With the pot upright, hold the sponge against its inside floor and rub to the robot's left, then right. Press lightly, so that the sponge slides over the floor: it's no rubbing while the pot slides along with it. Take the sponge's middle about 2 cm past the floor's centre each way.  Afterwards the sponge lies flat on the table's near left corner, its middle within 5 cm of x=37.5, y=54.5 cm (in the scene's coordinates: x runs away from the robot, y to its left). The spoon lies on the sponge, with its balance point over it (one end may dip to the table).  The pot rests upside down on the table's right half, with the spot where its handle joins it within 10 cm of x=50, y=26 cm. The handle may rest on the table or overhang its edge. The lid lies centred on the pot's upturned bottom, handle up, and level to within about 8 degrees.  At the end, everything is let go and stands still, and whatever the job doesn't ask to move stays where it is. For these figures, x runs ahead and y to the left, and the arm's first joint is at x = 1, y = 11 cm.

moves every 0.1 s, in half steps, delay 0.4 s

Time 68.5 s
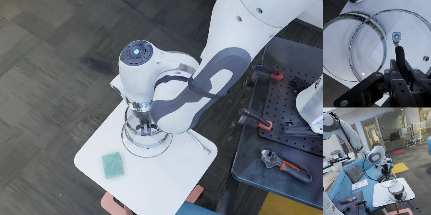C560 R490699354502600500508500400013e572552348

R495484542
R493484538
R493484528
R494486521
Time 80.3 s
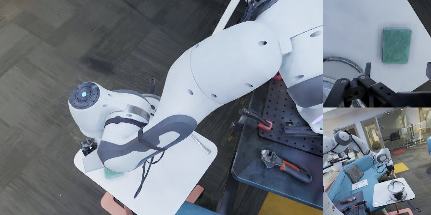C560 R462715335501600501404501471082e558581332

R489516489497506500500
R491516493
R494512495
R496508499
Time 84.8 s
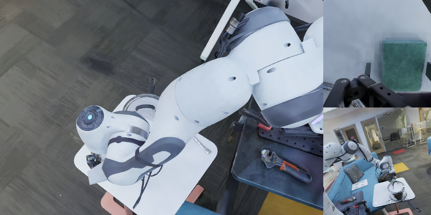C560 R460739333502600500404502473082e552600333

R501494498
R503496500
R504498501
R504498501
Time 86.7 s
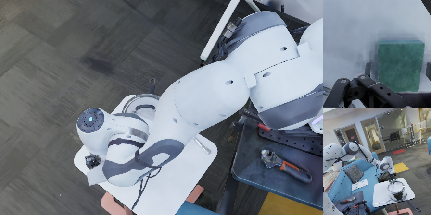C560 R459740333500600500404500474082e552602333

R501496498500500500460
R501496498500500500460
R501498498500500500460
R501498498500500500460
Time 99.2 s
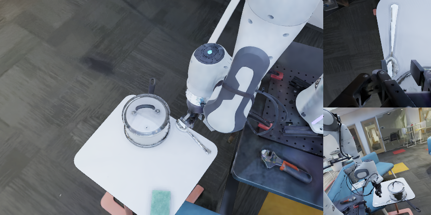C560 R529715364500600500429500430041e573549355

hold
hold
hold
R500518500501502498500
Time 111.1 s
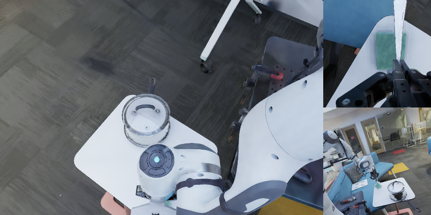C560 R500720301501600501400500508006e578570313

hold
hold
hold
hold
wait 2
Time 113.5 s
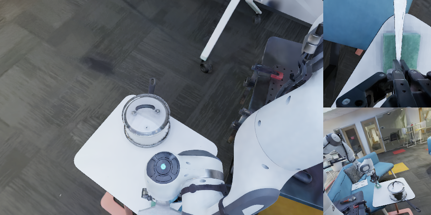C560 R503730302501600502400501508006e575576312

R482524494
R485520496
R490516500
R496508499
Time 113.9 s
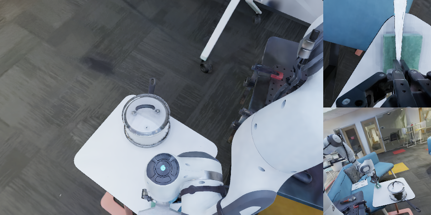C560 R503732301501600502400501508006e574578312

hold
R502496497
R504496498
R504496501
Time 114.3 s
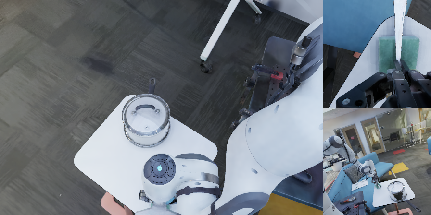C560 R501735301500600501400500508006e573581312

R504496501
R504496501
R504496501
R504496501
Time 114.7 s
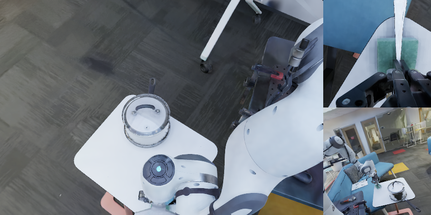C560 R501735301500600500400500508006e573581311

R504496501
R504496501
R504496501
R504496501
R504496501
R504496501
R504496501
R504496501
R504496501
R504496501
hold
R502498501500500500528
R500500500500500500528
R500500500500500500526
R499502502500500500517
R499502502500500500508
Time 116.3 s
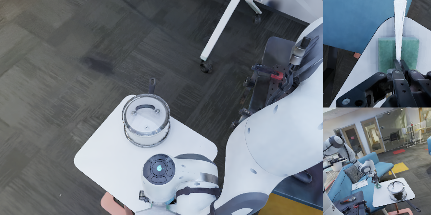C560 R501735301501600500400501508008e573581312

hold
hold
hold
hold
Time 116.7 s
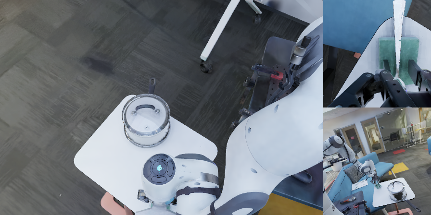C560 R501735301501600500400501508034e573580312

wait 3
R497482500500500500506
R497462500500500500506
R497420500500500500520
R502384501500500500516
R507358501501500498535
R512348501501500498526
R515372504502500497534
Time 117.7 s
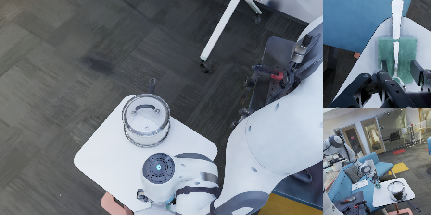C560 R500732301500600500400500509043e574577312

R518400506504502498528
R517442508506504499519
R515472510506504499510
R511492509507504501500
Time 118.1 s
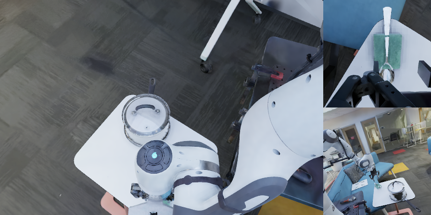C560 R499712300501600498400501507071e580567315

R505498509507502501500
R502496507506502502500
R498494506506502502500
R498494503
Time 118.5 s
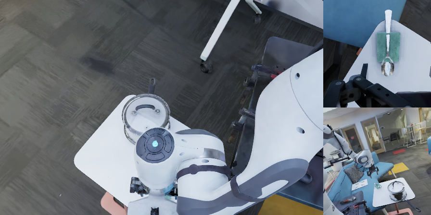C560 R501705300502600497400502507090e584560317

R497494500
R498496499
hold
hold
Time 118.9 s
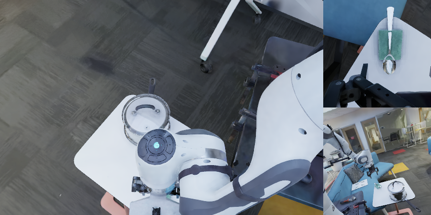C560 R501705301502600500400502507090e584560317

hold
hold
hold
hold
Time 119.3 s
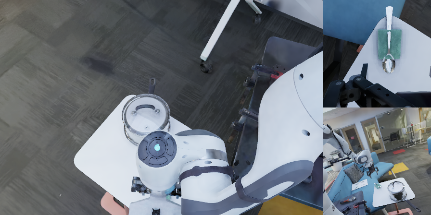C560 R501705301501600500400501508090e585560317

hold
hold
hold
hold
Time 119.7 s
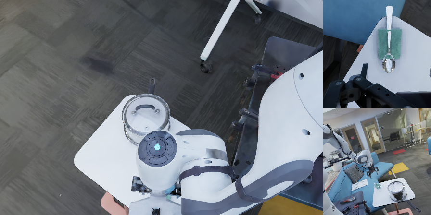C560 R501705301501600500400501508090e585560317

hold
hold
hold
hold
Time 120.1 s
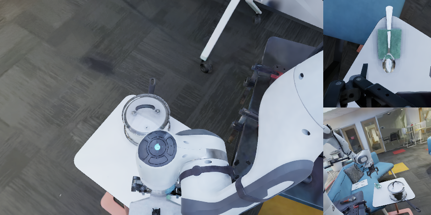C560 R501705301501600500400501508090e585560317

hold
hold
hold
hold
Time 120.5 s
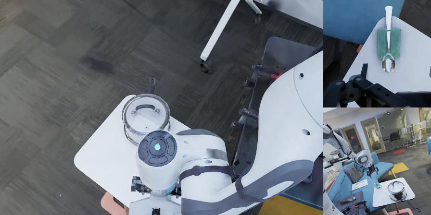C560 R501705301501600500400501508090e585560317

done
